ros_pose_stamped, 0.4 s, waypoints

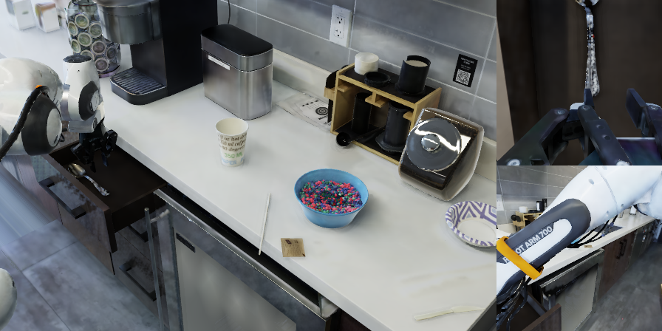R 673 374 -59, 3 3 -100, 96 -27 2, 38. Camera -214 -676 884, 69 42 -59, 52 -85 0
pose: {position: {x: 0.6734, y: 0.3736, z: -0.0590}, orientation: {x: -0.796, y: -0.605, z: -0.021, w: 0.003}}
gripper: {position: 0.0380}

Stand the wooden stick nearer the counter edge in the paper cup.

pose: {position: {x: 0.6586, y: 0.3138, z: 0.0549}, orientation: {x: -0.775, y: -0.632, z: -0.007, w: -0.002}}
gripper: {position: 0.0378}
